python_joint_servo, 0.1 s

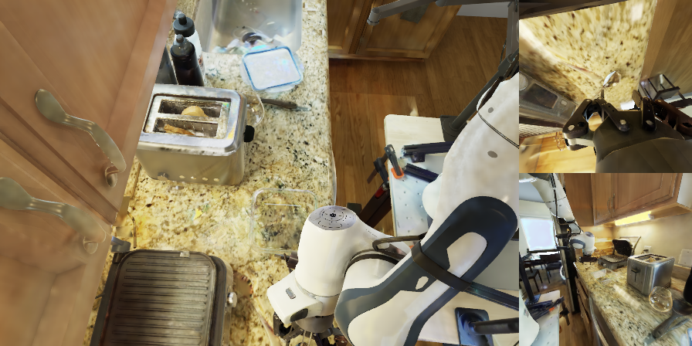R joints 21 12 22 -135 66 159 -93, 400 406 67, 2 55 -84, -96 24 14, 65. Camera 494 400 828, 4 -46 -89, -100 -9 0
arm.servo_j([0.362, 0.208, 0.384, -2.363, 1.144, 2.776, -1.622])
arm.gripper.move(0.065)

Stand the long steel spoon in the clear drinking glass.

arm.servo_j([0.362, 0.213, 0.383, -2.354, 1.141, 2.775, -1.620])
arm.gripper.move(0.066)
